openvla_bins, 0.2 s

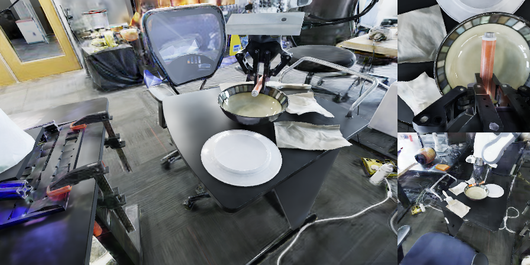R 164 -128 522, 10 77 63, -90 -20 39, 16. Camera 343, -7 -78 -62

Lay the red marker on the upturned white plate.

114 153 97 131 158 152 1
